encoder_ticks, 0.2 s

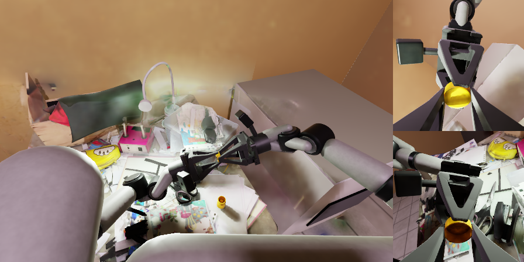R joints -12 51 -28 -116 38 25 -68, 412 -15 179, -22 94 -27, 91 9 -42, 27. L joints 2 37 -28 -96 -32 -63 -1, 408 0 176, 22 -94 26, -51 -33 -79, 27. Torso joints 702. Base. Camera 64 58 618, 72 0 -70, 1 -100 1
1911,2623,1734,726,2478,2336,1277,27,2069,2472,1732,958,1687,1333,2032,27,702,0,0,2048

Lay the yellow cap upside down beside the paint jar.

1910,2622,1734,727,2478,2336,1277,21,2069,2472,1733,958,1687,1333,2032,56,702,0,0,2048
